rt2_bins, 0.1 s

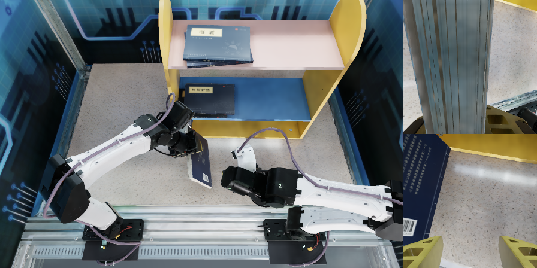R 147 -105 167, 62 23 -75, 25 -96 -9, 46. L 229 25 155, 14 -48 -87, 7 -87 49, 9. Camera -167 -3 945, 50 1 -86, 0 -100 -1

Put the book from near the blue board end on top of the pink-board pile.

0 130 128 133 141 129 132 131 127 128 136 120 119 121 255
